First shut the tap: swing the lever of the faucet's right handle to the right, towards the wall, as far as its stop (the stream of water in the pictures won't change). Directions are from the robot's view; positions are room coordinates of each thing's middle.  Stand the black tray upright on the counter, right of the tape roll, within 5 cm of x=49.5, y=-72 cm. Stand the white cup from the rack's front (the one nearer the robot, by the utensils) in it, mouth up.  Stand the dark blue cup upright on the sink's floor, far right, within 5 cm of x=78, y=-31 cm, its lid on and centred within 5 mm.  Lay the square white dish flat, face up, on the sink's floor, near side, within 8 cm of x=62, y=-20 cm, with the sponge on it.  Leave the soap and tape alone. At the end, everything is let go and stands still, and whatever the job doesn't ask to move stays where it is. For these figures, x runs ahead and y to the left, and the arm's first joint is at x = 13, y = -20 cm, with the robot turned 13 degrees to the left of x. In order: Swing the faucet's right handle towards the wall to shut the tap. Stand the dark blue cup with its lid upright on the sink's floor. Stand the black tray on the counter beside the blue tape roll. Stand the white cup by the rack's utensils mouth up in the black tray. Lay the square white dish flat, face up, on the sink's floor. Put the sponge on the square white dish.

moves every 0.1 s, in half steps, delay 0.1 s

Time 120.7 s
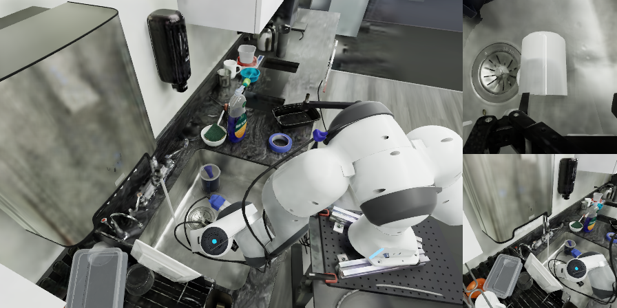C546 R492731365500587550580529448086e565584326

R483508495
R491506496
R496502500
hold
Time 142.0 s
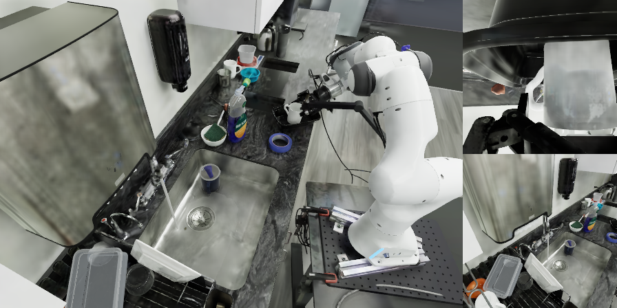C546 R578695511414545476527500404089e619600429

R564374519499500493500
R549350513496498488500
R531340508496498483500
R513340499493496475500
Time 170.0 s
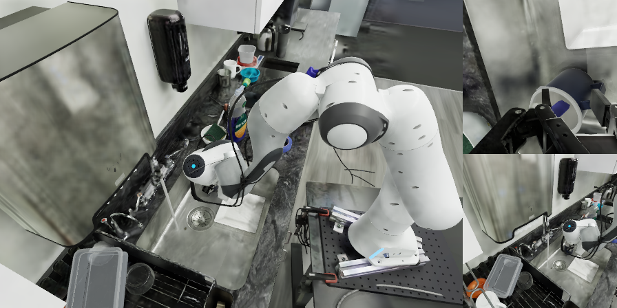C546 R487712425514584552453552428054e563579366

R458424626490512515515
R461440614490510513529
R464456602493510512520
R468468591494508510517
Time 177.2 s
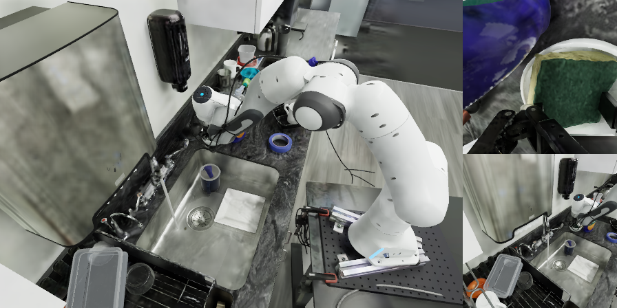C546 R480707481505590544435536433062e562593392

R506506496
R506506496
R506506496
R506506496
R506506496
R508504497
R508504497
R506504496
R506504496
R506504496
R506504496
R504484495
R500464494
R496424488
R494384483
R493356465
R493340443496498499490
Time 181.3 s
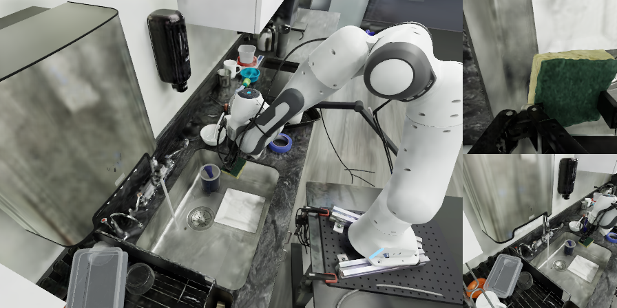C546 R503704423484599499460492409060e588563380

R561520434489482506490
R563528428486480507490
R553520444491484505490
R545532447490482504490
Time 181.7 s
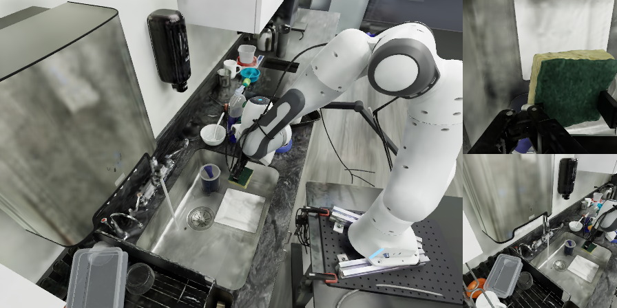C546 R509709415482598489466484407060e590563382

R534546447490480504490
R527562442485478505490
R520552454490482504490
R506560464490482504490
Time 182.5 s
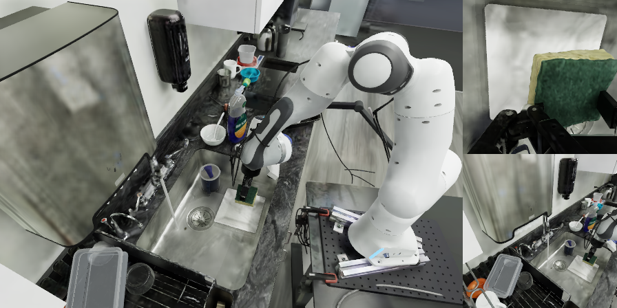C546 R513728404483595474480471406060e584573394

R473562491497488503490
R474558494497488503490
R480546496499490502490
R486540499502490501490
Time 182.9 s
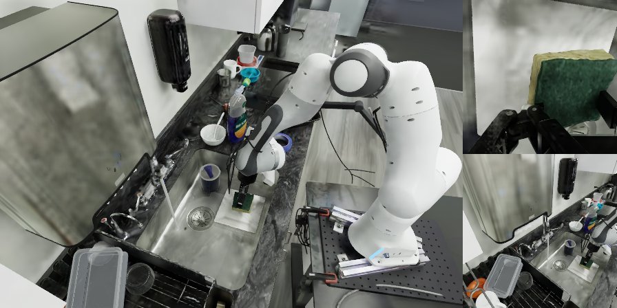C546 R509738403482594470483467407060e580581400

R489532500502492501490
R493526501504492501490
R495522502504492500490
R497514501504492500490
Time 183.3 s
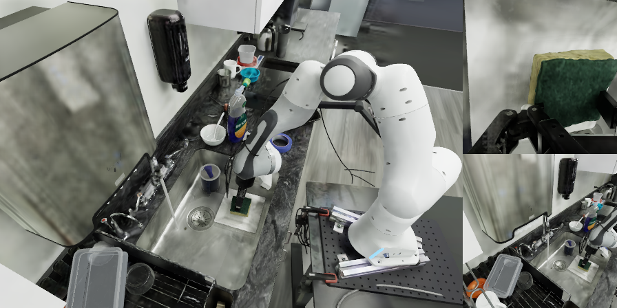C546 R508743403482593469484466407060e577586404

R499512502504492500490
R499510502506492500490
R499510502506492500490
R500512500506492500490
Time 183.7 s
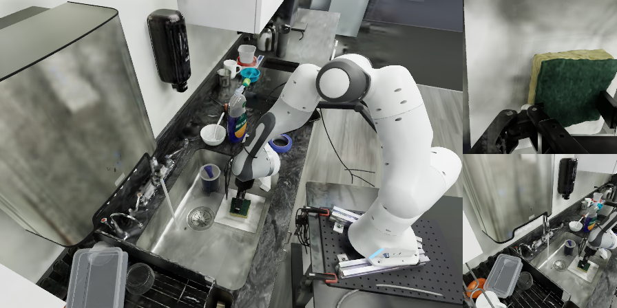C546 R507746403482593468484465407060e576589405

R500506500504492500490
R502502501506492500490
R502502501506492500490
R502502501506492500490
R502502501504492500529
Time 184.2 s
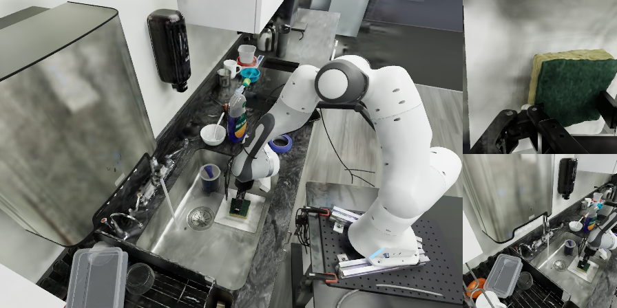C546 R507747403482593468484465407060e576590405

R502502501504492500529
R502502501504492500529
R504500501507492499521
R502496501505494498512
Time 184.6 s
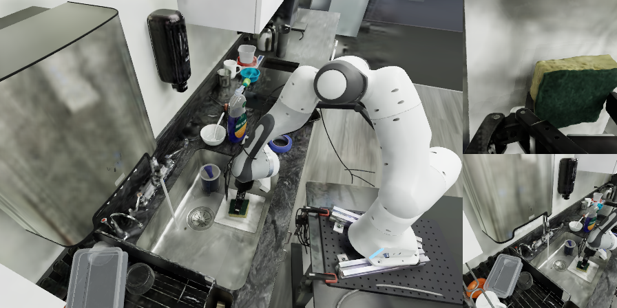C546 R507748403483593469486466407086e575590405

R501492498
R501490498
R502490501
R504490501
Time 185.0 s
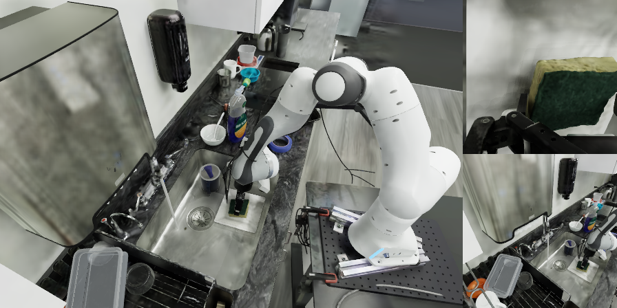C546 R507748403484594470489468406089e574591405

R506490502
R504492500
R506494496
R507496494
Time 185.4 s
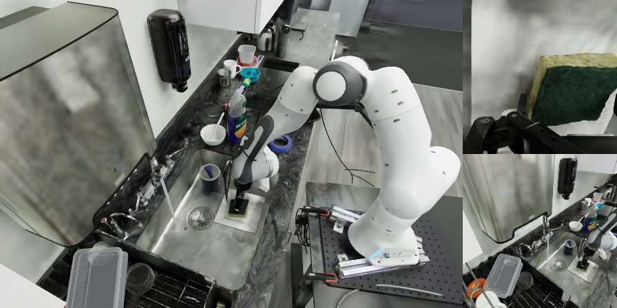C546 R507747404483594470487468406089e574590404

R507498492
R507498494
R503500497
hold
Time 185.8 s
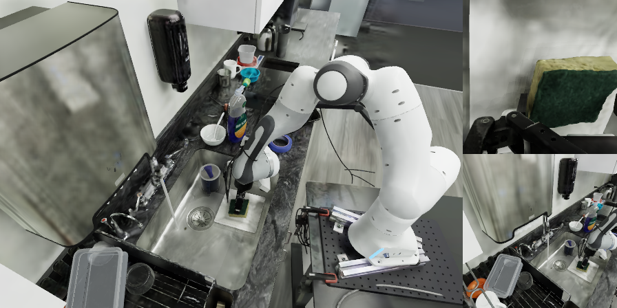C546 R508747403484594470487468406089e575589404

hold
hold
R500464504
R501430507503500499500
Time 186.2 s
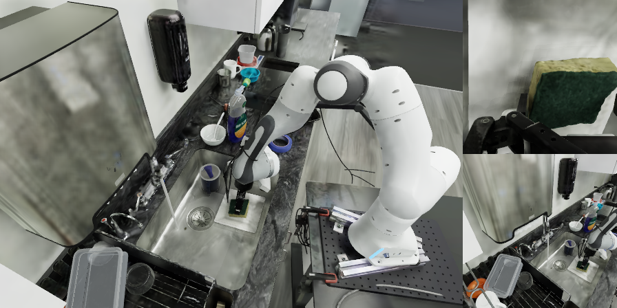C546 R508747403484594470487468406089e575587403

R501388507507502499500
R504360506510502496500
R505344498514500493500
R507340492516500491500
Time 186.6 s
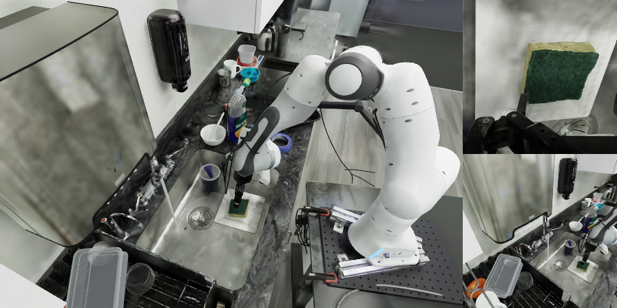C546 R506731404485595472486470405089e580577395

R507340488518500492500
R508344486518502492500
R508348486519502490500
R505350487519502490500
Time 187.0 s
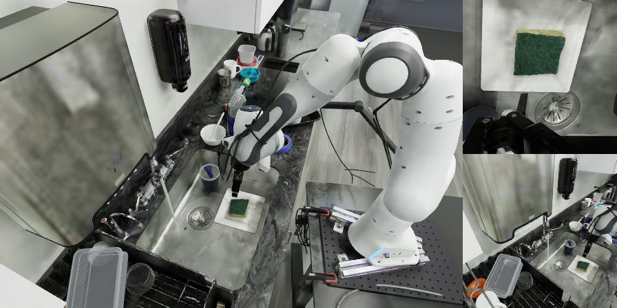C546 R505708403490598481485479403089e589564380

R503354488519502490500
R499354487519502490500
R497356486518500492500
R491356486518500492500
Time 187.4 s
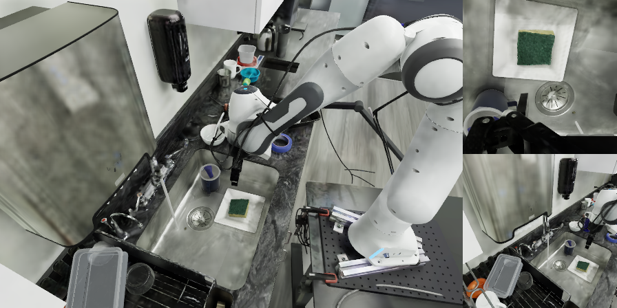C546 R506686400496599490483490402089e600556367

R486358488518500492500
R481360488518500492500
R481404493513500494500
R481446494505500498500
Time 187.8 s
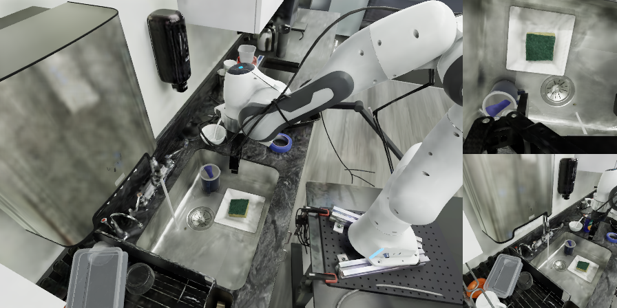C546 R506665398500600500482500402089e609553359

R484486498
R482506501
R482512501
R480510503
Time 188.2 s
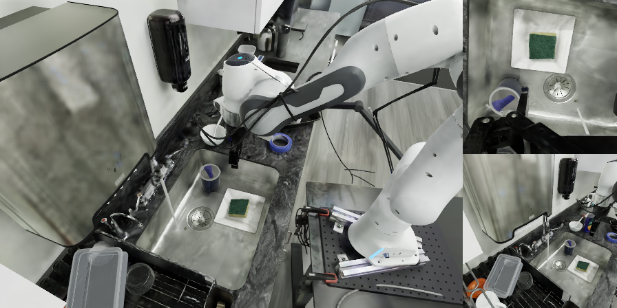C546 R506662398500600501481501402089e611552357

R480510503
R481506503
R484504502
R491500501
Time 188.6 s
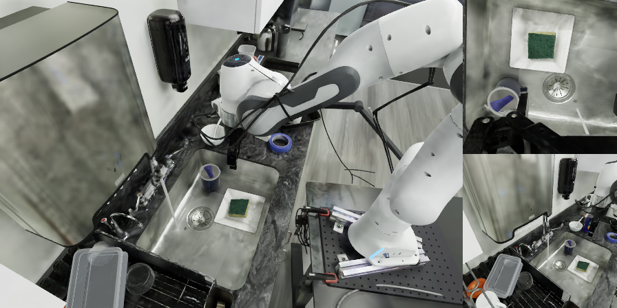C546 R504663398501600500481500402089e609552358

R496498500
hold
R504498501
R504498501
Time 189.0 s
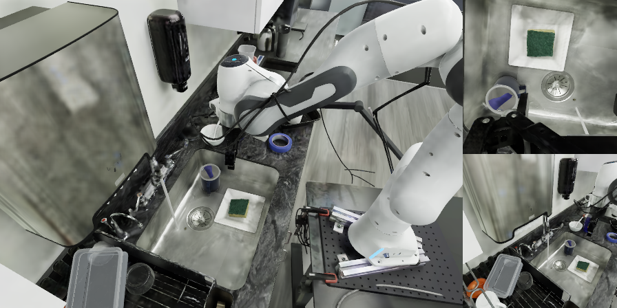C546 R503663398501600500482500402089e608553359

R504498501
hold
hold
hold
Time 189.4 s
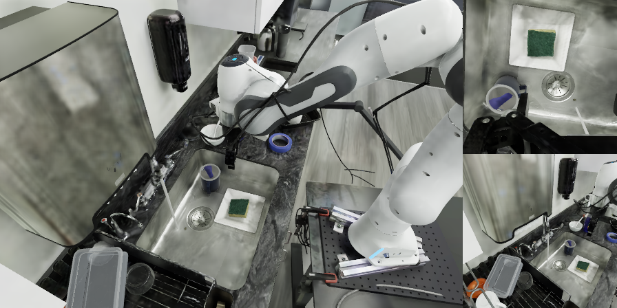C546 R503663398500600500483500402089e608553359

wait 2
R503500499
R503500497
R505502498
R505502498
R503502499
hold
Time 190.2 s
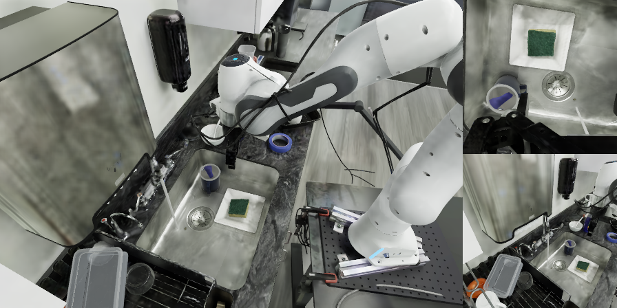C546 R504663398500600500483501402089e609553359

hold
hold
hold
hold
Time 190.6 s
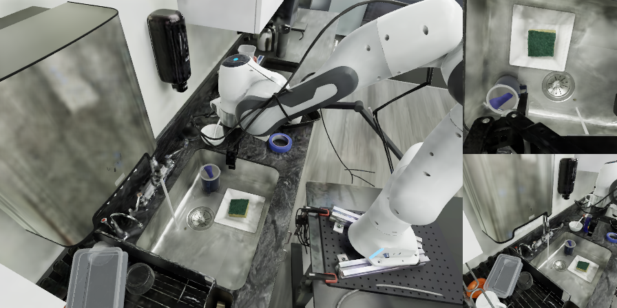C546 R504663398500600501483501402089e609553359

hold
hold
hold
hold
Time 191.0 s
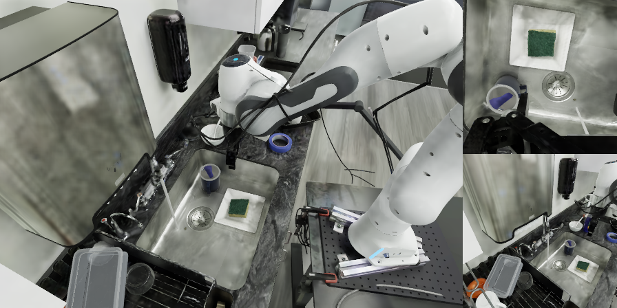C546 R504663398500600501483501402089e609553359

hold
hold
hold
hold
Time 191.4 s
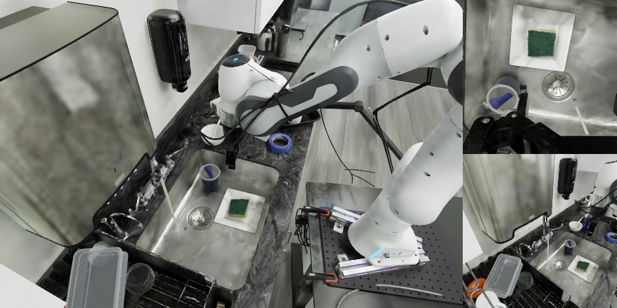C546 R504663398500600501483501402089e609553359

done
